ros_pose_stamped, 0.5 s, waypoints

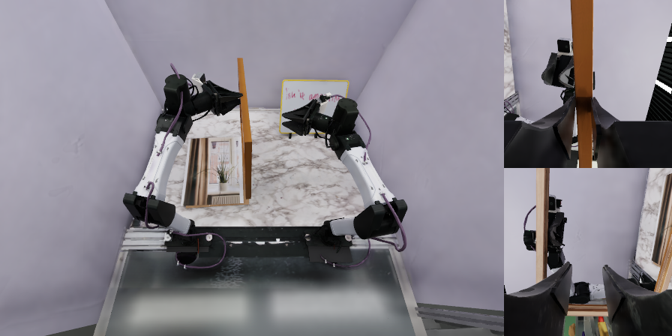R 336 -93 399, 52 85 -7, 1 -9 -100, 39. L 350 79 479, 54 -84 -6, 10 -1 99, 20. Camera -187 38 959, 49 -1 -87, 0 -100 1
right_pose: {position: {x: 0.3361, y: -0.0931, z: 0.3986}, orientation: {x: -0.711, y: 0.177, z: -0.203, w: 0.650}}
right_gripper: {position: 0.0394}
left_pose: {position: {x: 0.3505, y: 0.0795, z: 0.4788}, orientation: {x: 0.691, y: 0.233, z: 0.166, w: 0.664}}
left_gripper: {position: 0.0200}

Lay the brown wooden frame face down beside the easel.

right_pose: {position: {x: 0.3482, y: -0.0651, z: 0.4566}, orientation: {x: -0.683, y: 0.178, z: -0.168, w: 0.688}}
right_gripper: {position: 0.0400}
left_pose: {position: {x: 0.3304, y: 0.0445, z: 0.4738}, orientation: {x: 0.679, y: 0.192, z: 0.201, w: 0.680}}
left_gripper: {position: 0.0000}
